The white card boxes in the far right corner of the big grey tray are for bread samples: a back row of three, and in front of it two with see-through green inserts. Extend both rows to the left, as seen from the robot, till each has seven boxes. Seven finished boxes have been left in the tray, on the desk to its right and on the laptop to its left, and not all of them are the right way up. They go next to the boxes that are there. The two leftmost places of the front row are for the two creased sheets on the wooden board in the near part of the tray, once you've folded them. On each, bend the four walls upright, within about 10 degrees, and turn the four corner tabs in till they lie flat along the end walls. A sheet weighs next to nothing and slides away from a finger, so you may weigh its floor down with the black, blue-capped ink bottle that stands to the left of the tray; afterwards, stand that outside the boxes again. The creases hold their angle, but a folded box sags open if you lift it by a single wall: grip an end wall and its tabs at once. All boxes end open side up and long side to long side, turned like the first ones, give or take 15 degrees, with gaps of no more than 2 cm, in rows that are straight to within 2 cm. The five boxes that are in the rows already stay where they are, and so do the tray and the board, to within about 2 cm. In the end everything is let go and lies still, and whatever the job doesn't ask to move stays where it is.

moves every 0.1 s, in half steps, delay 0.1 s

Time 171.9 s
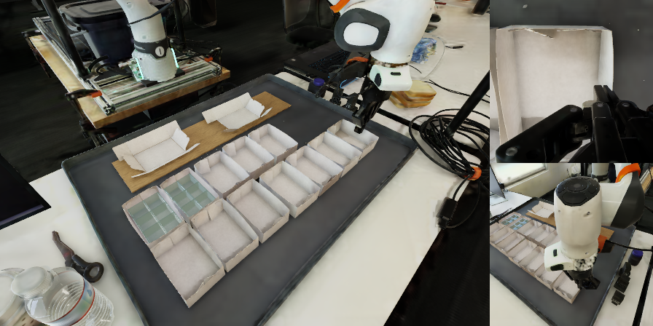C546 R585611395501600501575499566010e483504447

R497500500500500500517
R499500501500500500507
hold
hold
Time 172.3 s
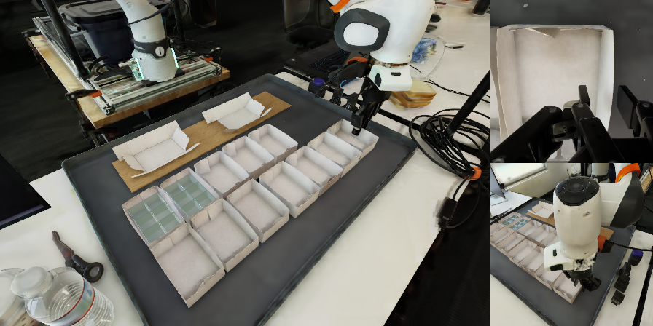C546 R585611395501600501575498566032e482504447

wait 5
R499484499
R499470499
R494444500
R489420503
R459428519
R425442535
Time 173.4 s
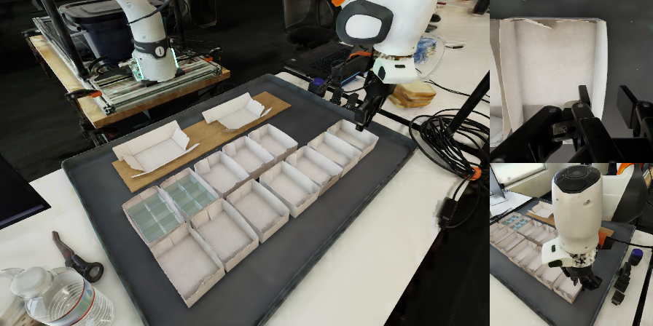C546 R586605394503600500575498566032e481500447

R380464556502500504507
R345478571502500504507
R315484584502502504510
R288490595503502505505
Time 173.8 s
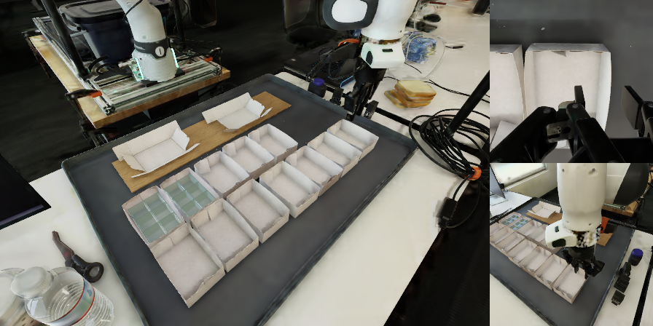C546 R577599399504600499575497566040e475485450

R265504606506502508508
R249518616509502511505
R245526620509502511508
R256518614507504507505
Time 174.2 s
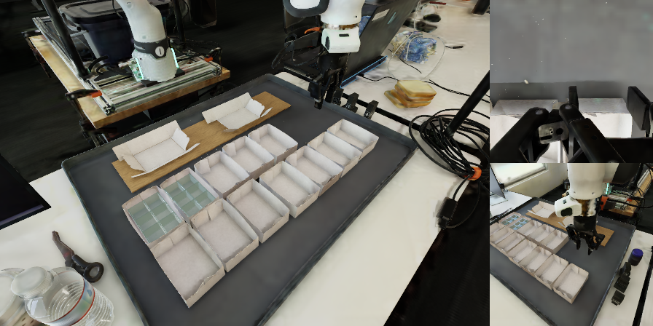C546 R552597410504600499575498566050e462466457

R284498600504504501508
R309478587501504499505
R348468568
R381466552
